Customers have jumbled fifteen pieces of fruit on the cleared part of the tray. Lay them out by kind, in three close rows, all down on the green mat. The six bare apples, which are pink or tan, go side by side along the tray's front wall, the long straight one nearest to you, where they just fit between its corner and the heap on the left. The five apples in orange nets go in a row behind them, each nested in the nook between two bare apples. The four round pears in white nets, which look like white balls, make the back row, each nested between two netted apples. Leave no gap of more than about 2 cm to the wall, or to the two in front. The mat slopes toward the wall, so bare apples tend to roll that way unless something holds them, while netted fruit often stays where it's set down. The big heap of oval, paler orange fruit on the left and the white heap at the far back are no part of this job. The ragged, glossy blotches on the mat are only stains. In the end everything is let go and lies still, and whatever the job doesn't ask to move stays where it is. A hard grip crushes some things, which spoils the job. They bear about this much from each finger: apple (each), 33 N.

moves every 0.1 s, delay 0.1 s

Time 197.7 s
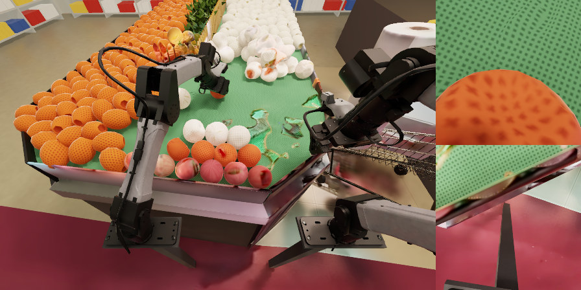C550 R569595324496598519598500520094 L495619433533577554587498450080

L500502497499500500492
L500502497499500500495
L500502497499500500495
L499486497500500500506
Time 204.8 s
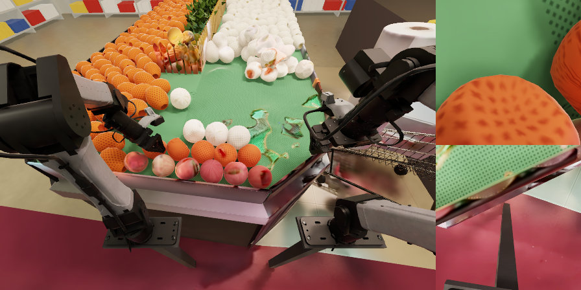C550 R569595324496598519598500520094 L436627352539592509577474442090

L497504499
L497502499
L498502499
L498502498
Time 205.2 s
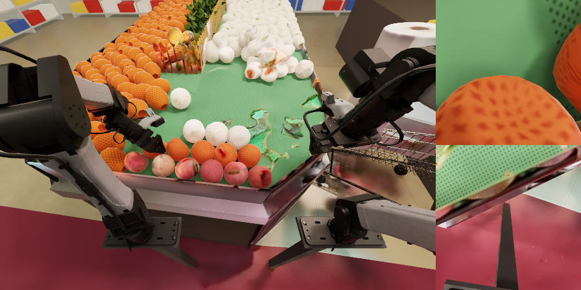C550 R569595324496598519598500520094 L436628352538592510577474442090

L498502498
L498501498
L498501499
hold
hold
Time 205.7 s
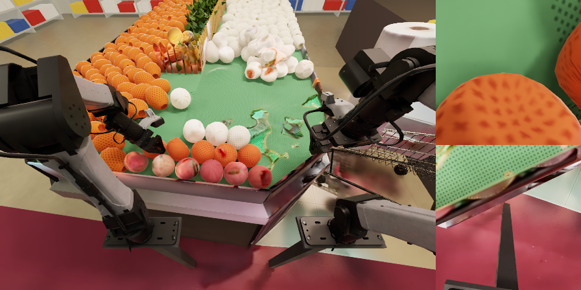C550 R569595324496598519598500520094 L435628352538592510578474443090

hold
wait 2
L499493500501500500500
L497485500
L491468500
